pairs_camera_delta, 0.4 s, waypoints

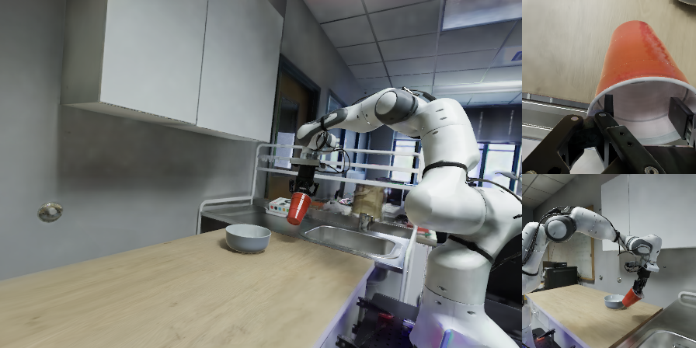R 179 126 1137, -23 94 -23, -89 -11 44, 57. Camera 496, 10 -99 -5

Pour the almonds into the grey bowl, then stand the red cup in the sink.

position x=+63 y=+22 z=+35 rotation rx=+12.7 ry=-6.6 rz=-4.9 grip=+1
